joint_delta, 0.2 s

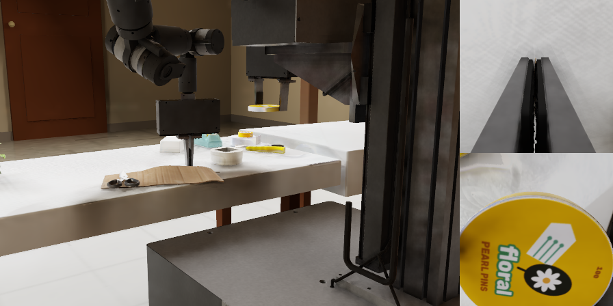R joints 154 -97 35 87 57 -122 -20, 355 -171 150, 1 0 -100, -100 -10 -1, 85. L joints -131 -114 157 -52 -28 91 -50, 408 56 12, 1 0 -100, -28 -96 0, 0. Camera -644 644 265, 81 -55 -19, -56 -83 0

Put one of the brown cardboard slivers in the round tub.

R500497497495499503500489 L484501498469487534487499
